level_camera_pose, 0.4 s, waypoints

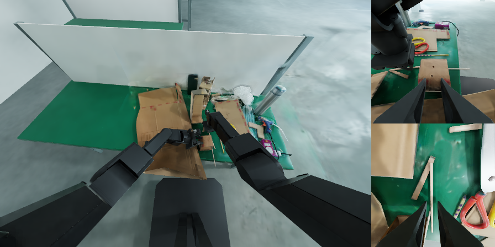R 158 680 337, 0 100 2, 98 -1 21, 22. L 89 618 243, 86 51 9, 10 1 -100, 30. Base. Camera 701, 0 86 50, 100 0 0
R539670334500600502598499521022 L522654311586551509510501400030 B500500500

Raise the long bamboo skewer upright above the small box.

R540672334501600502598499521023 L522654311586551509510501400029
